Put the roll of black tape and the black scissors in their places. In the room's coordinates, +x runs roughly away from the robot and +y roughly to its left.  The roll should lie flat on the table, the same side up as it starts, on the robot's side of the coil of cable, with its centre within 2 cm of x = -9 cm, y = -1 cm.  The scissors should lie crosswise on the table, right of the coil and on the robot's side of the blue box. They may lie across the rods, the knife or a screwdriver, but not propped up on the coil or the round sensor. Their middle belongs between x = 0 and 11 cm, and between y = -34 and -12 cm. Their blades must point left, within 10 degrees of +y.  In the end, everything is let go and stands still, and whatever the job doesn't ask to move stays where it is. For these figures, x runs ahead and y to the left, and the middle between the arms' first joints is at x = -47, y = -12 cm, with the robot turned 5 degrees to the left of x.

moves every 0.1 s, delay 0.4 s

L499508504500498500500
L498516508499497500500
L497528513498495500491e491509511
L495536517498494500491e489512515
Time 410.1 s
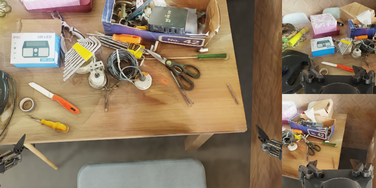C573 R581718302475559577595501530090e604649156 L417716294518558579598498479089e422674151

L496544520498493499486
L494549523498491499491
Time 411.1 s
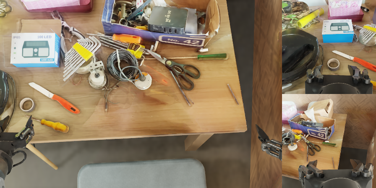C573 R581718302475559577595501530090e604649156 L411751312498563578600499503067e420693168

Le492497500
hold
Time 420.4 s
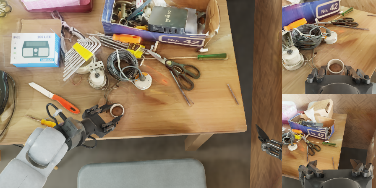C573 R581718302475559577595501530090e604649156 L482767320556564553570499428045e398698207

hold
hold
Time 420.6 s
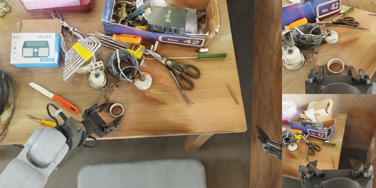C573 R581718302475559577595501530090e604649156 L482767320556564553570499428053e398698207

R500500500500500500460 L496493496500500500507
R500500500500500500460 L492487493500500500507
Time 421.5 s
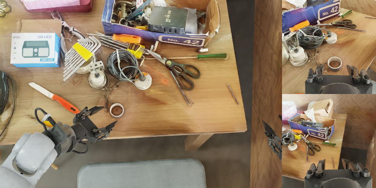C573 R581718302475559577595501530047e604649156 L476758313556564553570498428061e391691201

L497496499e493492502
hold
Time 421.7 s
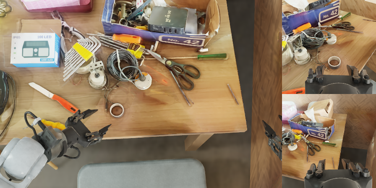C573 R581718302475559577595501530046e604649156 L472752310556564552569498428061e387686198

hold
hold
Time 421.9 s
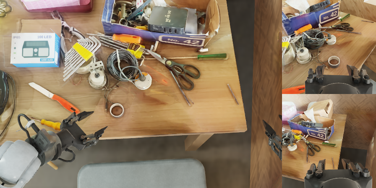C573 R581718302475559577595501530046e605649156 L469749308556564553570498428061e385682196

hold
R501501500e503499502
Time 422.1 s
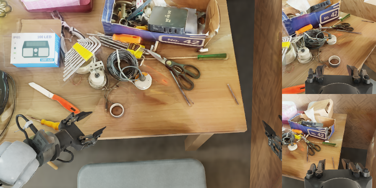C573 R581718302475559577595501530046e605648156 L469749307556564553569498428061e384681196

R502504501499499499500e509497505
R504510502496497499500e519494512
R506514503495496498500e529491519
R509517506494494496500e535487526
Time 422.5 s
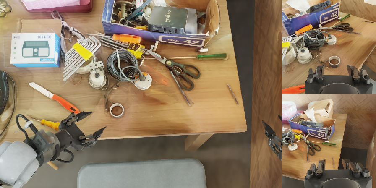C573 R581718302475559577595501530046e606648156 L469749307556564553569499428061e384681196

R509521508493493496500e541485534
R509522512492492495500e545484543
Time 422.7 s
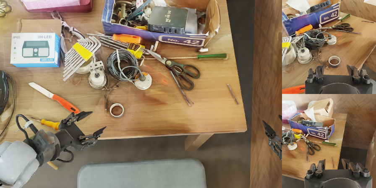C573 R582719302474561575595502531046e609647158 L469749307556564553569499428061e384681196

R508523515491491495500e546482552
R506523521492490494500e545482560
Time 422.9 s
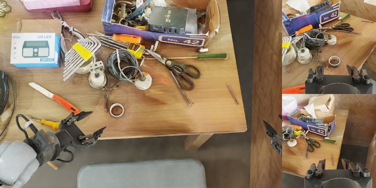C573 R583722303473563573594501533046e613645162 L469748308556564553569499428061e384681196

R504524525492490494500e542482569
R498523529492489494500e537483576
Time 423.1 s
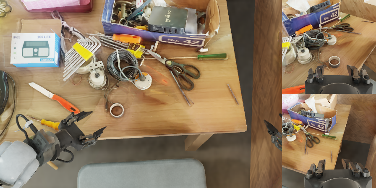C573 R585726305472567568593500537046e621642169 L469748308556564553569499428061e384681196

R492522534492489493500e530485583
R484522537492489494500e522488588
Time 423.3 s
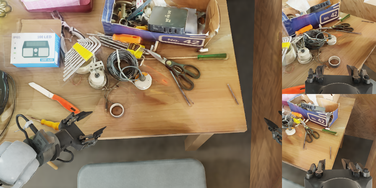C573 R587730308471572563591500542046e629639180 L469748308556564553569499428061e384681196

R475521539493488494500e513491590
R469521540494488494500e504495590
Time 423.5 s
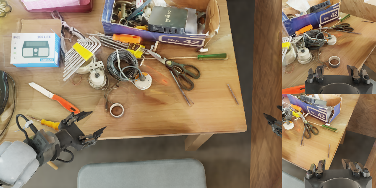C573 R588736315470578555587498549046e638635197 L469748308556564553569499428061e384681196

R459520539495488496500e495498587
R452521535495489497500e487502584
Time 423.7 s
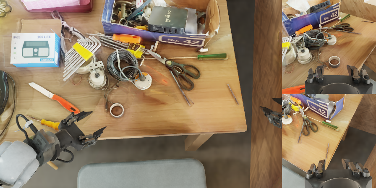C573 R586740322470582549584498555046e642632214 L469748308556564553569499428061e384681196

R449518532496490497500e481503578
R445516530497490497500e476506571
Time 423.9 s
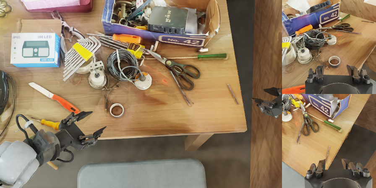C573 R582743328471585544580497559046e643631227 L469748308556564553569499428061e384681196

R444516523497491498500e473507563
R445514518497492499500e472508554
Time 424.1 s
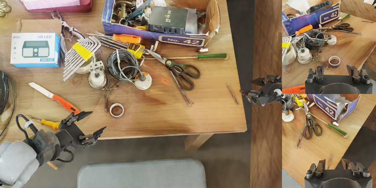C573 R574747335470587539576497565046e641631243 L469748308556564553569499428061e384681196

R451512512498493499500e473508544
R458509509499494500500e477507534
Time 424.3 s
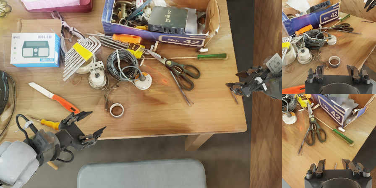C573 R564751341469589535572498569046e637632258 L469748308556564553569499428061e384681196

R468507505499496500500e482505525
R481504504499498500500e488503515
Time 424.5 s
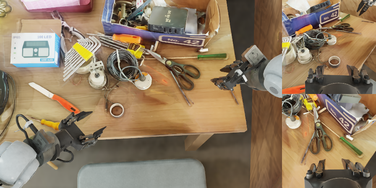C573 R551754345468590530567499574046e630634272 L469748308556564553569499428061e384681196

R492502501e495502506
hold
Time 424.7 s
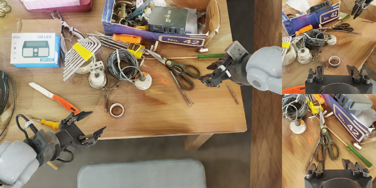C573 R544755347468590529565499576046e627635277 L469748308556564553569499428061e384681196

hold
hold
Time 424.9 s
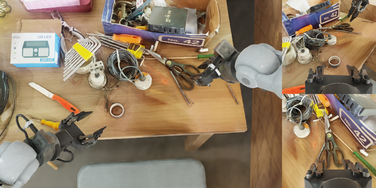C573 R538757348467590527563500578046e623636282 L469748308556564553569499428061e384681196

hold
R500508501500497500500
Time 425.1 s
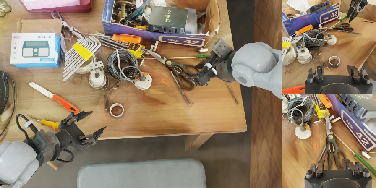C573 R538757348467590527563500578046e622636282 L469748308556564553569499428061e384681196

R500516501500495500500
R498523502500496499500
R495525503499497499500e484503518
R494520502e485500517
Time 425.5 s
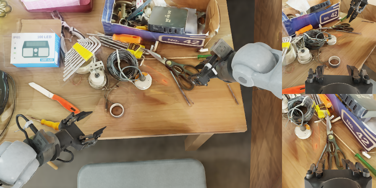C573 R538757348466590527562500578046e622636283 L469748308556564553569499428061e384681196

R496513502
R497505502
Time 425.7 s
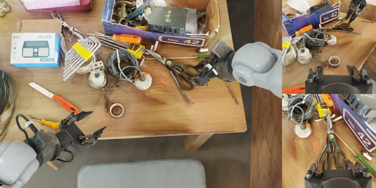C573 R538762349466590526559499580046e620637285 L469748308556564553569499428061e384681196

R499502500
hold
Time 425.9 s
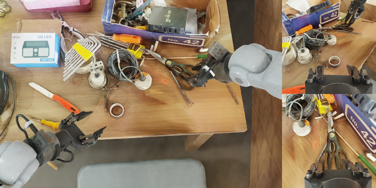C573 R536766349465591524558500581046e617638288 L469748308556564553569499428061e384681196

hold
hold
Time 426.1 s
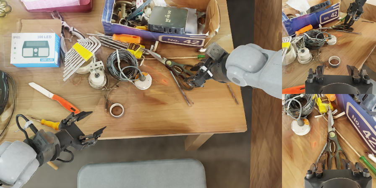C573 R536767349466591524558500582046e616638289 L469748308556564553569499428061e384681196

R500501500500500500475
R500501500500500500475
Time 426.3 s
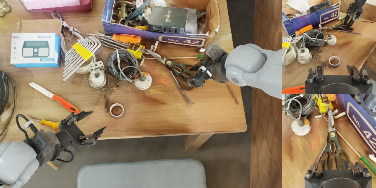C573 R535767350466591524558500582046e616638289 L469748308556564553569499428061e384681196

R500501500500500500482
R500500500500500500486
R500500500500500500486
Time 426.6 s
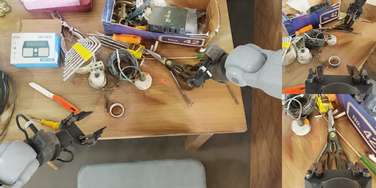C573 R535767349466591524558500582043e616638289 L469748308556564553569499428061e384681196

R500500500500500500486
hold
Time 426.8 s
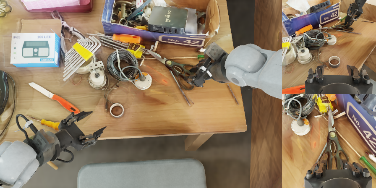C573 R535767350466591524558500582035e616638289 L469748308556564553569499428061e384681196

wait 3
R500492500
R501484500
R511477502501491501490
R522475504501483501490
R538485508501479499490e505476496
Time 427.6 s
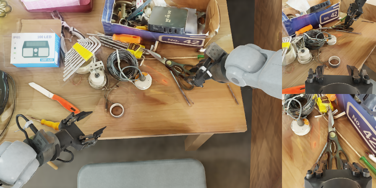C573 R536767349466591524558500582035e616638289 L469748308556564553569499428061e384681196

R543494510502475499490e499482502
R538509509501480498490
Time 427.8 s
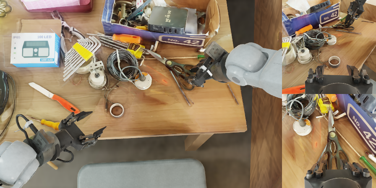C573 R535763348463590521552501585035e617635288 L469748308556564553569499428061e384681196

R527519507501486499490
R511520502500492499490
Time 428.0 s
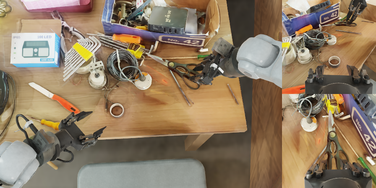C573 R541760348459590515538501593035e618631287 L469748308556564553569499428061e384681196

R506518499
R499508500
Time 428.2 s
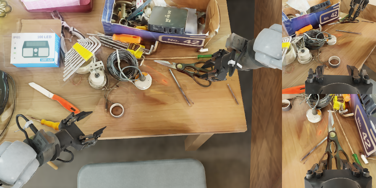C573 R550761350458590510522500597035e617630288 L469748308556564553569499428061e384681196

R499502500
hold
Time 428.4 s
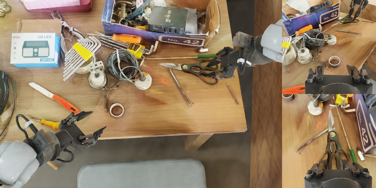C573 R552764351458590508517499599035e616631289 L469748308556564553569499428061e384681196

hold
hold
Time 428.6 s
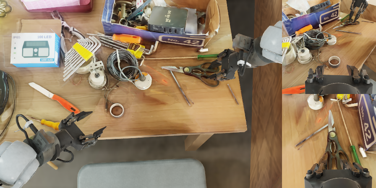C573 R553767351458591507515500599035e615632291 L469748308556564553569499428061e384681196

hold
hold
